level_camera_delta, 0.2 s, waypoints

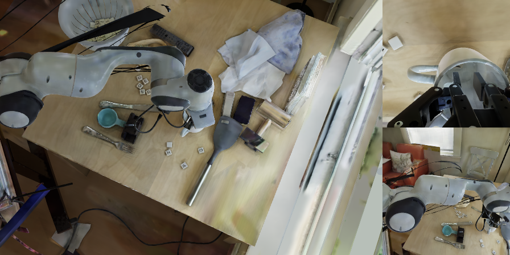R 23 1327 433, -2 100 1, 46 0 89, 25. Camera 1395, 1 96 29, 100 -1 0

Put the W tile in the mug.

R495485499499500500501
